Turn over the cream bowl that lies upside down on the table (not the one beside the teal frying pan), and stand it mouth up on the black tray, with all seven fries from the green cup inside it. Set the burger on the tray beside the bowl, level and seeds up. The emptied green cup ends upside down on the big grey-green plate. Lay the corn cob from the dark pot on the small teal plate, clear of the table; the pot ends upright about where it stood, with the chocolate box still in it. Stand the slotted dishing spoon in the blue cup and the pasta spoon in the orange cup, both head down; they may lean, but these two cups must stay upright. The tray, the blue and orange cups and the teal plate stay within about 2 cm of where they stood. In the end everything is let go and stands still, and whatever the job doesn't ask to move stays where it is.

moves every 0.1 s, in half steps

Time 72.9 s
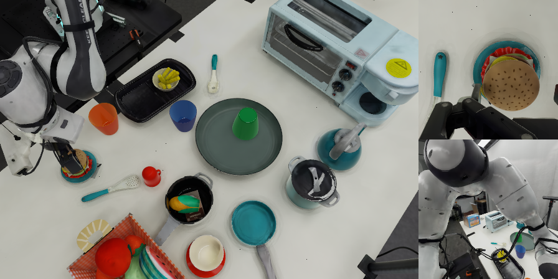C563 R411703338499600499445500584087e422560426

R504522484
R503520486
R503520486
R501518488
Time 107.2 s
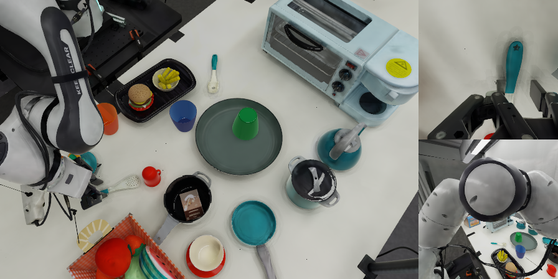C563 R430712319524596511460499592037e416576407

R502508490498500500462
R501502494500500500462
R500498498500500500466
R500496500500500500475
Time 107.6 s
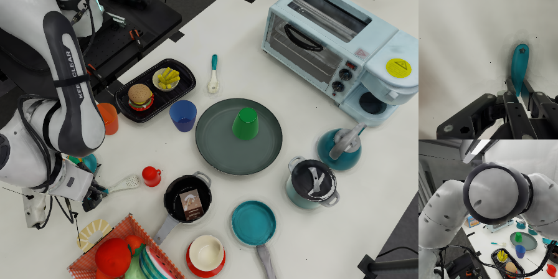C563 R431713317524597510460500592013e416578406

R499498504502500500485
R499498506502500500488
R499498506502500500488
R499498506502500500488
R499498506
R499498506
R499498506
R499498506
R499498506
R499498506
R499498504
R497498503
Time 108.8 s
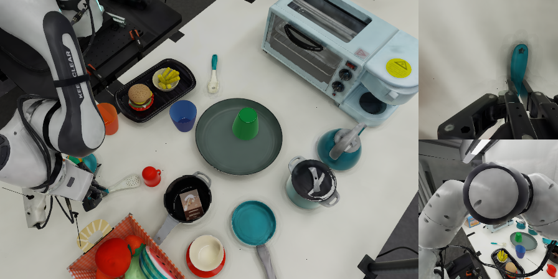C563 R431713318524596511460500592012e416578406

R498498501
R498498501
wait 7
R500472500
R500448500
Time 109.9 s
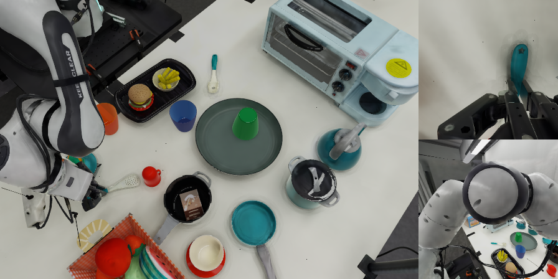C563 R430712318523597511460499592012e416577407

R502406500
R504372501
R517372515489496510490
R532388531482492522490
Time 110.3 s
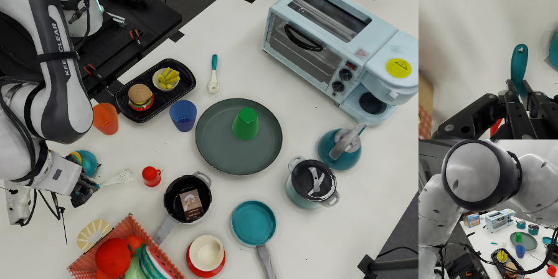C563 R430696316521597510459500591012e415569412

R547416551476488531490
R559440560473486534490
R559456562472488530490
R552464558473490526490
